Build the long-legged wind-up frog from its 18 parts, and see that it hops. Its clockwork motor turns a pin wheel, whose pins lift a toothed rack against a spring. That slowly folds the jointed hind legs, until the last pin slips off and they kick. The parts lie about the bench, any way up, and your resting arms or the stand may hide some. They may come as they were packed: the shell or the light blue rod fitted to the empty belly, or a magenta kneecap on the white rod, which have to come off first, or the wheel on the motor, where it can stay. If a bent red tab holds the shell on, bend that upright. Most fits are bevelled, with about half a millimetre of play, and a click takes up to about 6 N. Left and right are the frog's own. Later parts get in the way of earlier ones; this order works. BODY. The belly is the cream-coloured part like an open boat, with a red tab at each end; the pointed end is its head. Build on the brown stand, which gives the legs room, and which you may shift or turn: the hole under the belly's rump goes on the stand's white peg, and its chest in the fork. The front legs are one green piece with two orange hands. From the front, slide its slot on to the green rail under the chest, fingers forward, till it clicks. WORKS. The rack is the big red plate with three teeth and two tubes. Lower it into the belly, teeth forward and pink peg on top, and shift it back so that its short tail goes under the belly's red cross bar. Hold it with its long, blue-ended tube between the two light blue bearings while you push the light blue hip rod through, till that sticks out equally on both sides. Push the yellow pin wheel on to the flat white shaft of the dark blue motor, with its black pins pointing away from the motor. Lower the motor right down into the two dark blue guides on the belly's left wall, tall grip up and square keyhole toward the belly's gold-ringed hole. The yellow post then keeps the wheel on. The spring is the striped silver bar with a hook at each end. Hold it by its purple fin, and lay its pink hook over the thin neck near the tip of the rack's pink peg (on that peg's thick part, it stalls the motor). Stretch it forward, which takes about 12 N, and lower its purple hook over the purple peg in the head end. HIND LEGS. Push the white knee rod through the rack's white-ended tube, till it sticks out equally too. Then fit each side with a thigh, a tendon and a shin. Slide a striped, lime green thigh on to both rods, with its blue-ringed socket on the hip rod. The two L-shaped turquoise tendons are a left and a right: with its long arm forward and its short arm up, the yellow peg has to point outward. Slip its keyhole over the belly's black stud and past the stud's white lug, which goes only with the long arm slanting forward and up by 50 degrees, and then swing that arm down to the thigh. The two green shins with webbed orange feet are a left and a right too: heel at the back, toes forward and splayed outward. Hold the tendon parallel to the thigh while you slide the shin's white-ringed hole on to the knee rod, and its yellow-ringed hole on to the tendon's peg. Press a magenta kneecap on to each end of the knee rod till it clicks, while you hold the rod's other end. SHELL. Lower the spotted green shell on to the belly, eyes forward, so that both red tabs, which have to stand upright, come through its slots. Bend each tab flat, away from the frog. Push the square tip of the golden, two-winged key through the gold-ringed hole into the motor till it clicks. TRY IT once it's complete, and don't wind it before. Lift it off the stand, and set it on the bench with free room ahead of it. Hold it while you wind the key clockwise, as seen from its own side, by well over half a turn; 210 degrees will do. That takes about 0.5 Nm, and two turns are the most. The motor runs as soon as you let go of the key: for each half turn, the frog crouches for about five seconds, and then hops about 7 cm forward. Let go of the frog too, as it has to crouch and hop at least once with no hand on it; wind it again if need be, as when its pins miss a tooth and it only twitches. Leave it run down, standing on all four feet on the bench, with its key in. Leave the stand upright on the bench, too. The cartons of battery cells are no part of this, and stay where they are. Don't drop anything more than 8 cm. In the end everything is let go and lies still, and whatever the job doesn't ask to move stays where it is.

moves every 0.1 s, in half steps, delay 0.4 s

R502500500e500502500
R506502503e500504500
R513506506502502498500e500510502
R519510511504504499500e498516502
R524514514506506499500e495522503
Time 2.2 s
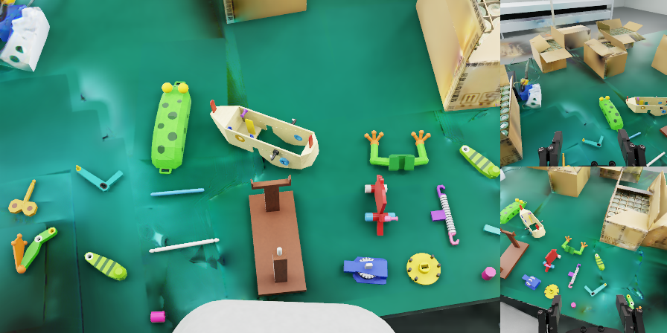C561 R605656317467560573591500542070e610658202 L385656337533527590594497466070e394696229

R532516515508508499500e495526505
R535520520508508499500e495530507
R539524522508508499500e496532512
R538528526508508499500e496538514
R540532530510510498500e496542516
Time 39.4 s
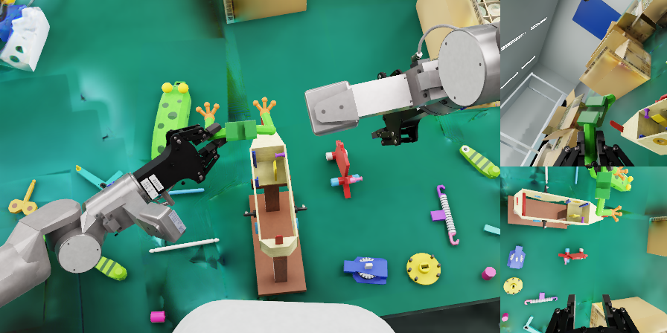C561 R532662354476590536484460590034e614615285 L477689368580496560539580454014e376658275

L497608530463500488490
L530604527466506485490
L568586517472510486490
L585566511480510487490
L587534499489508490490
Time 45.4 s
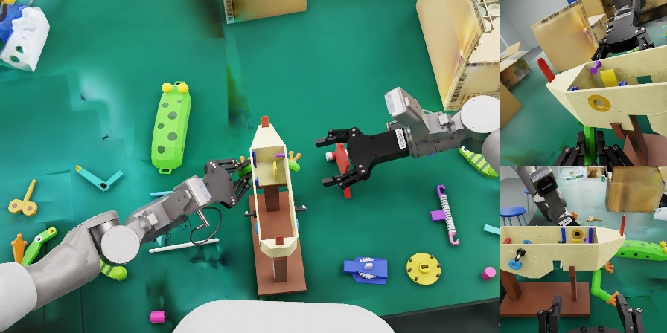C561 R518720370404527491491500600069e594666307 L489727372582515556547539421015e389671288

R462510496498500510500
R422520492499500518500
R417524487498498516500
R435518490498500512500
R452510499498502510500
R456510495499500508500
R474506498
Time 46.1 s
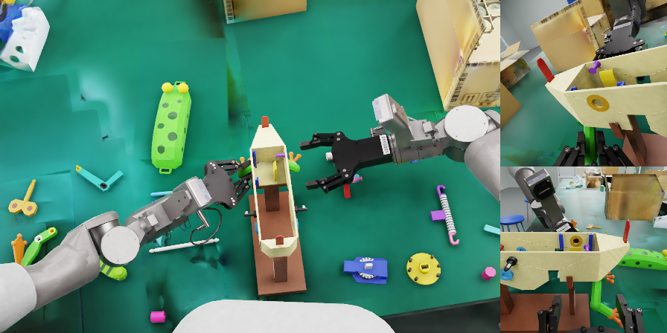C561 R509723369402520491491499600069e591669308 L489727372582515556547539421015e389671288

R490502498
R500498502500500502489
R500498502500500502489
R500500502500500500492
hold
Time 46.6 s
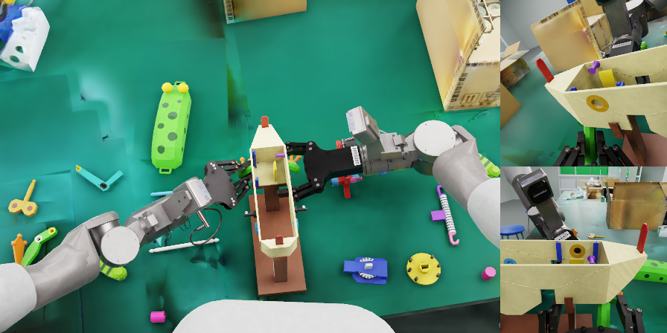C561 R498725368401514491491500600069e583674309 L489727372582515555547539421015e389671288

hold
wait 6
R498500500504500501495 L500500500500500500522
R498498498506500501495 L500500500500500500522
R498498498508500501494 L483496489500498500517
R502498500510500502500 L467494479
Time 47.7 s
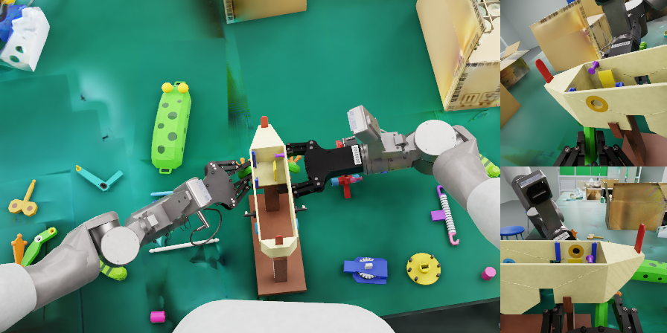C561 R499725368401513491491499600059e583675309 L489727372582515555547539420015e389671287

R502498498504502501491 L456494473
R502500498498502500492 L458492471
R503502496494502499490 L476496482
R503502496492500499492 L491500495
R503502496490500498490
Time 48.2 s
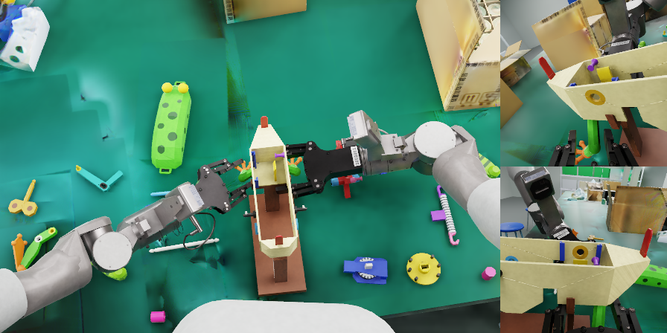C561 R498725367401513491490494599053e584674308 L483726369581515556547539421035e386669285

R503502494490500498491
R502502498494502499494
R502502498498502500495
R502502498500500500487
R502502498500500500487
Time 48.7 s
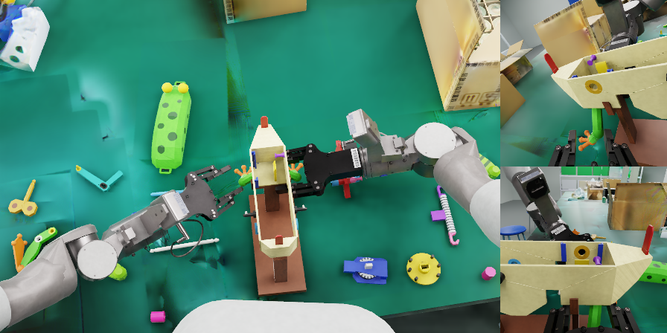C561 R498725366401513490490500600044e585674308 L480726366581515556547539421035e383667282

R502502498500500500488
hold
hold
hold
hold
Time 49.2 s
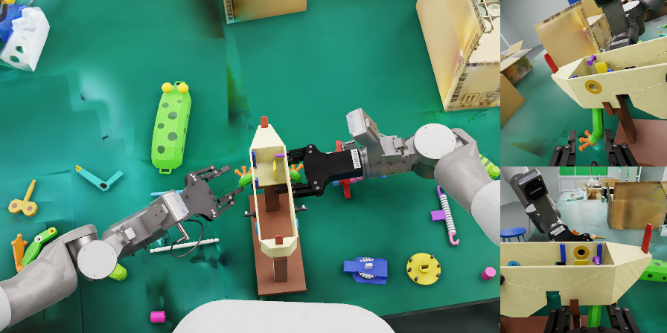C561 R498725366401513491491501600043e586674308 L480726366581515556547539421035e383667282

hold
hold
R502500500500500500514
R502500500500500500505
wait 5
R500500502
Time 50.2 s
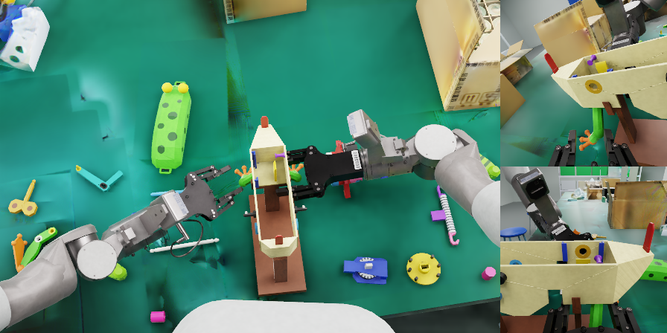C561 R499725366401513490491502600048e586674308 L480726366581515556547539421035e383667282

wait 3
R500500500500500500483
R500500500500500500483
R500500500500498500489
R500500500500498500489
R500500500500500500489
hold
hold
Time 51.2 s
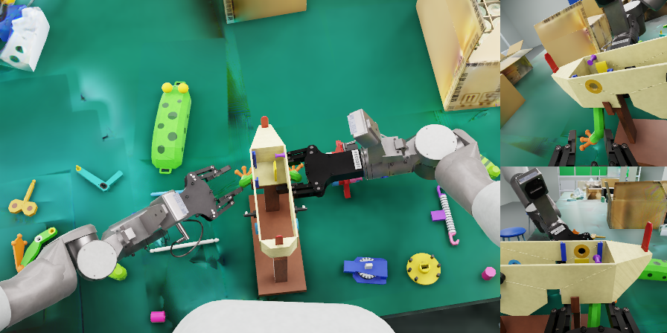C561 R499725366401513490491502600042e586674308 L480726366581515556547539421035e383667282

hold
hold
R504500499500508500490
R510500500500514500490
R512500498500516500490
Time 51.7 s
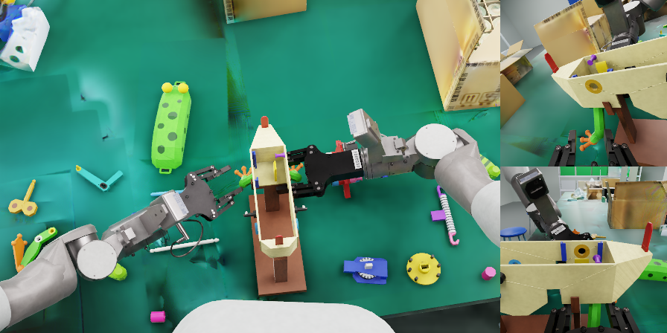C561 R499725366401513490491501600042e586674308 L480726366581515556547539421035e383667282

R515500496500518500490
R510500498500510500490
R509500497
R504500499500500500520
R502500498500500500520
R502500498500500500515
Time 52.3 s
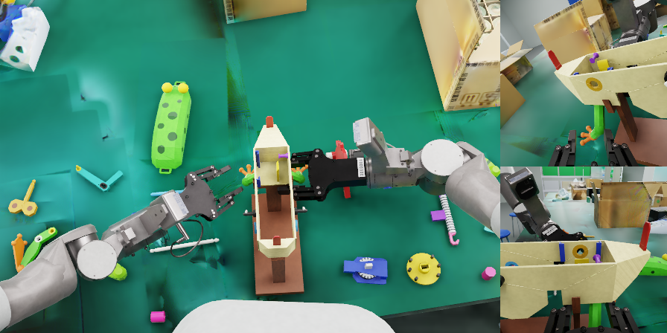C561 R500725366401513502502501600042e594672304 L480726366581515556547539421035e383667282

hold
hold
hold
hold
R525498498
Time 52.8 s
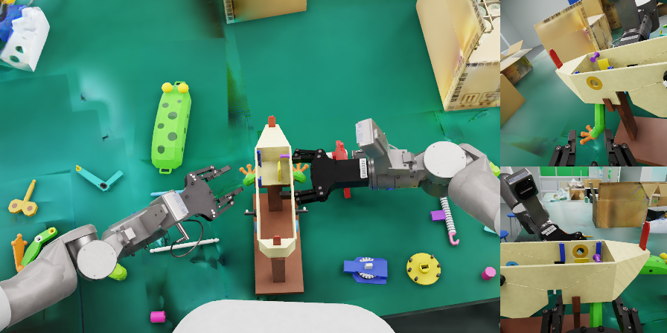C561 R501725366401513503503501600061e595672304 L480726366581515556547539421035e383667282

R549494497
R564492502
R562490504
R538494506
R513498506
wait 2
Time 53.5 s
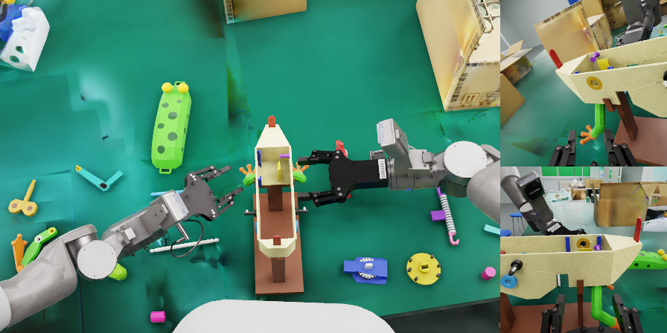C561 R512724365401513502502502600061e599671301 L480726366581515556547539421035e383667282

R504482503521486481476 L465516505488510510500
R506464503542472462476 L427534511479520521500
R508442513553466458484 L398532529478518525500
R508444513551466459500 L403530527478518523500
R510456514551466459500 L403532525476520523500
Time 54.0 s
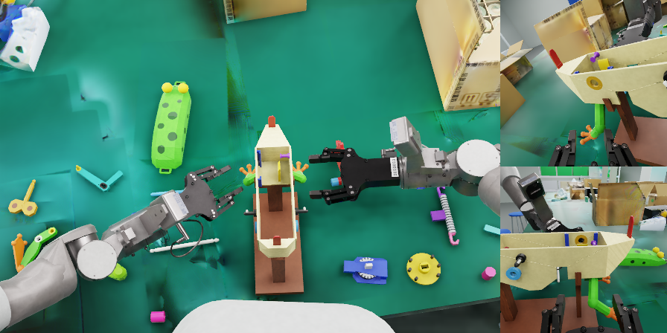C561 R514724364401516501501499600057e600668301 L480727365583517554545537419035e383667282

R514462516551466457500 L403534525474520522500
R517474519551466457500 L407534528474516522500
R517480521551466459500 L407536528472514522500
R521490521551464457500 L409536526472512522500
R521492521551464457500 L407536528472510522500
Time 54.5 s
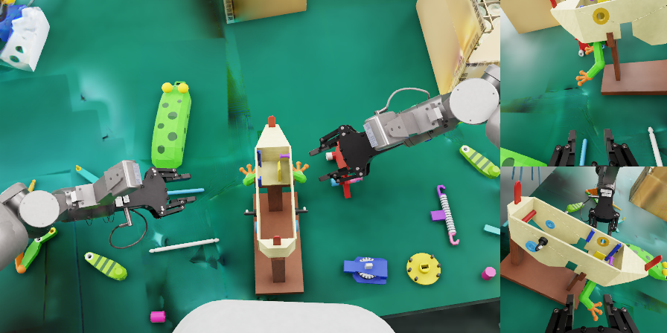C561 R517715366417555489464464586037e602651305 L457737368585544529521523405035e383661285

R519492519549466459500 L444520522484504514500
R519494519549466457500 L484510514497498506500
R517496519549464457500 L501502504
R516496517549464459500
R514524512549464459500
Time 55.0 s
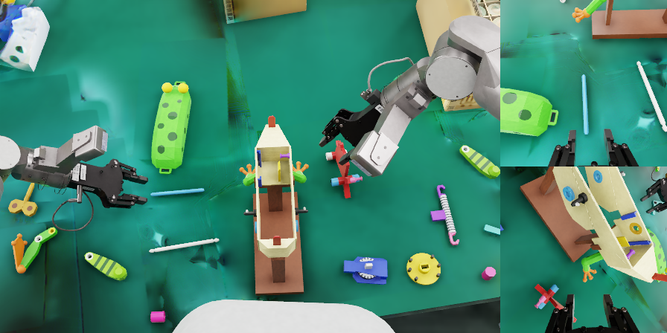C561 R523713372448586500425454548037e601639307 L435746372578563504506500400035e395665297

R513550510549466457500
R510586502543468460500
R503610494538468463500
R500578488519482479500
R495534483501494494500
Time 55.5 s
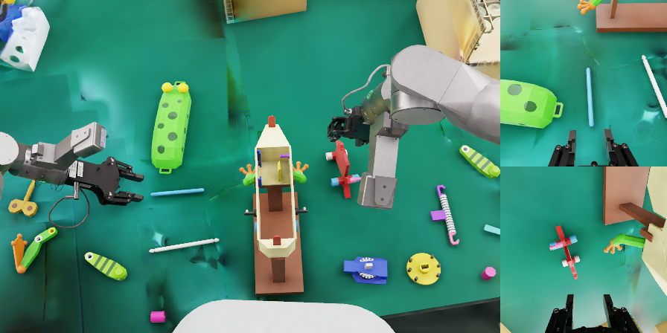C561 R530717379484592537402482500037e600633307 L434747373577564505506500400035e398666299

hold
hold
hold
hold
R498512510500500500485 L516514498500500502486
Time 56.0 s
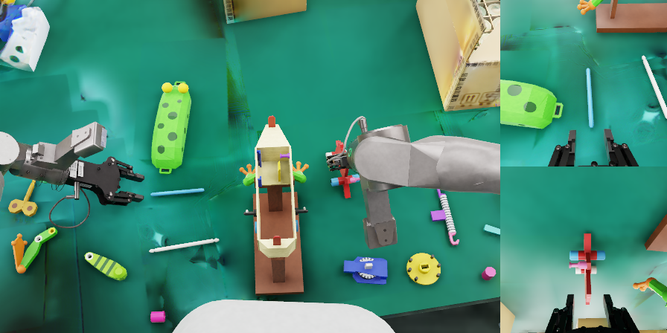C561 R531731378492586550401500484037e597637309 L434747373577564505506500400035e398666299

R499526518500500500485 L531526495502500502486
R500530516500500500491 L536528491500500502484
R500530512 L528526492498500500492
R498526512500500500494 L513514496
R498524512500500500494 L504506499
R501516506 L500502500500500502484
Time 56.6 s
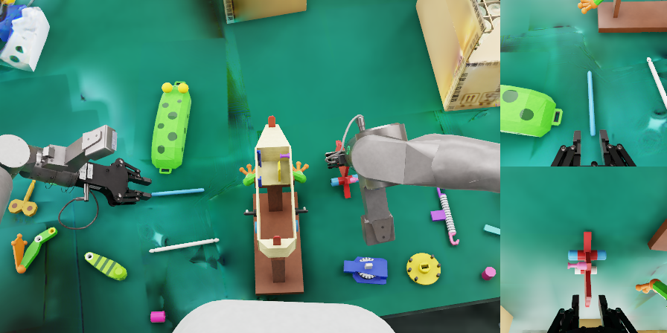C561 R530734381492586550401500484023e596638310 L438750373576565506507501400021e398666299

R502506500 L500502500500500502485
L498502498500502500493
L496500499500502500495
L498500500500500500495
L500500500500500500495
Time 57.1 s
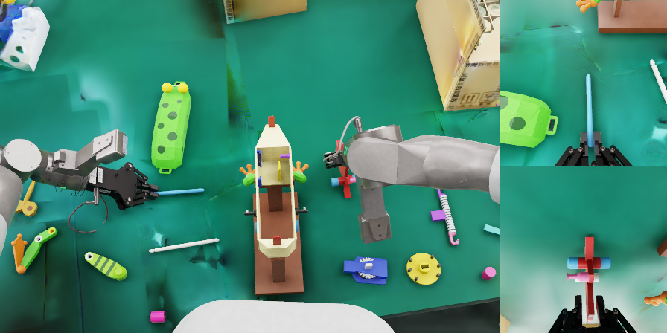C561 R530738383492586550401500484017e593641312 L441752373576565506507500400006e399667299

R500502498500500500483
R500502498500500500483
R500500500500500500493
hold
hold
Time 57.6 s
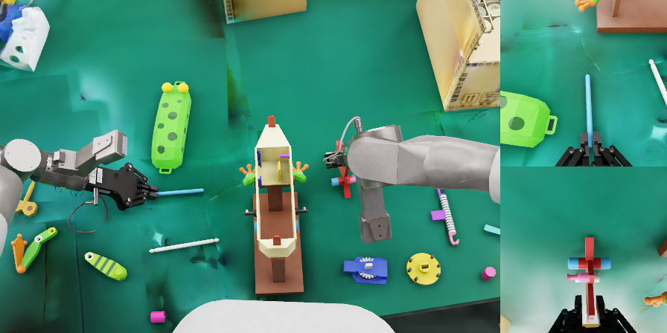C561 R530739383492586550401500484008e594641312 L441752372576565505507500400006e399667299

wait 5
R500472498 L502472498
R498444498 L502442498
R490414496498502500496 L511422479
R483400493 L525420455
R473388490498502500496 L539426429500506498495
R471388481494502499496 L547428420500506498495
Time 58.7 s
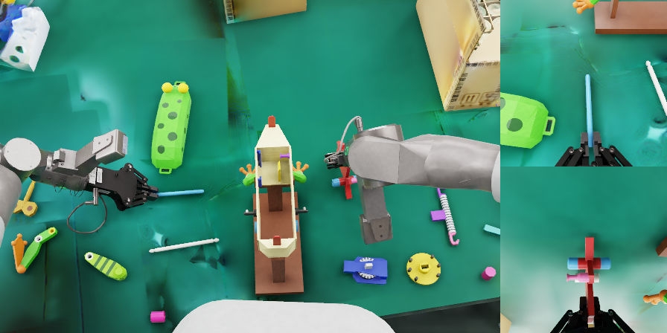C561 R530736382492587550401500484006e594639311 L441750372576565504506499400006e396665297

R461386478494502501496 L547432416
R459390475494502501496 L547432416500504498495
R452394468492502501496 L547432416500506498495
R449400462490502498496 L547434418502506498495
R442408457488504498496 L551452443
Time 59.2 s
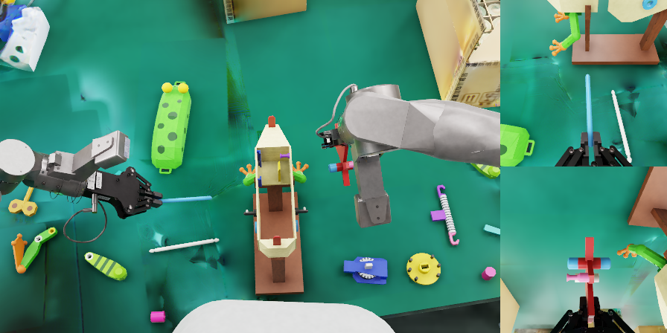C561 R525710377495590543401500488006e594626309 L449731356576565503505499400006e380651283

R438414454486506498496e440422493 L558468466
R429436447484506500496e427420491 L537484483
R430452443484508496496 L513490494
R436508444484508496496 L500496502
R437552448486506498496
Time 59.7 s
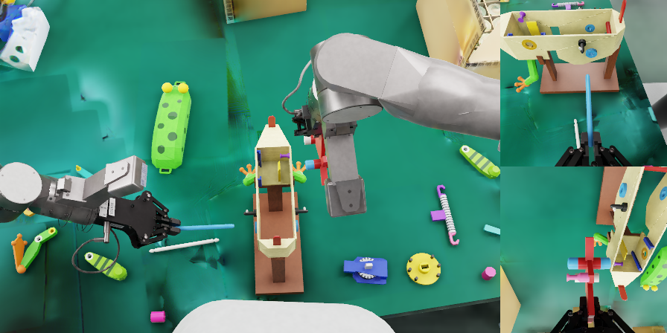C561 R512688364497595530400499493006e585614309 L462719340576565501502499400006e373646271

R465546466490502498496e455488503
R490516488e475478492
R505496507
R500496502
hold
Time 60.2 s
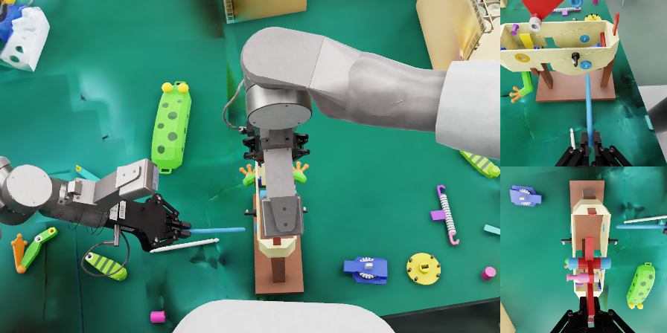C561 R498691351500599517400500498006e571605310 L463718339577564501502500400006e373645271

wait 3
R500514500 L514500500506500501495
R500530500 L528500500512500502495
R502540498e484492498 L521500497508502501495
R501542496e480488497 L507502495
R506536501
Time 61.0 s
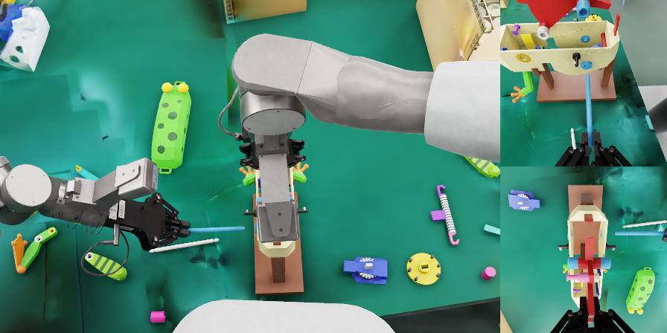C561 R498690352500598518400501499006e569603309 L464718339576564502502501400006e373645271

R504538501
R502526498
R501512496
hold
hold
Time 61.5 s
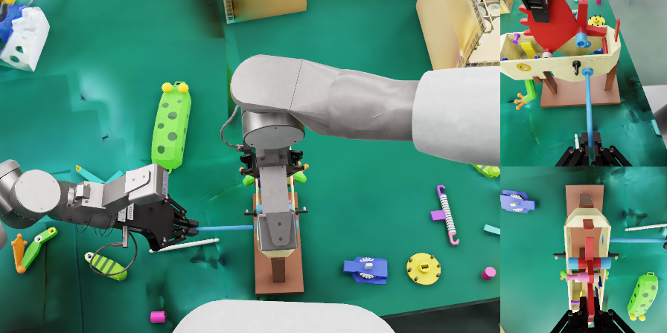C561 R498699352500598518400500499006e566603309 L466718339576565505502505400006e373645271

L504500501504500501495
L508500501
L508498499504500501495
L508500499
L508500499
L508500499
